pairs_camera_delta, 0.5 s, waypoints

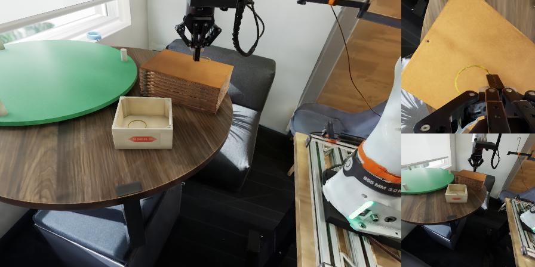R -13 -225 657, -9 77 63, -95 13 -30, 3. Camera 391, 12 -76 -65

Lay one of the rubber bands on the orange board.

position x=-7 y=+15 z=+16 rotation rx=+1.3 ry=-1.4 rz=+0.7 grip=-3
